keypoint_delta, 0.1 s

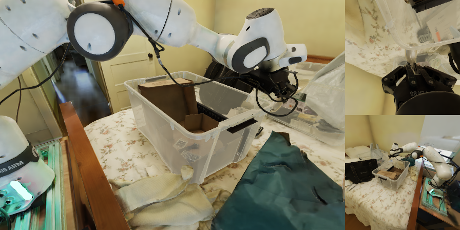R 416 283 597, 52 84 17, -30 0 95, 13. Camera 542, -1 50 87, 100 3 0

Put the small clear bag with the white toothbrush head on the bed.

R501502502497498513505498488
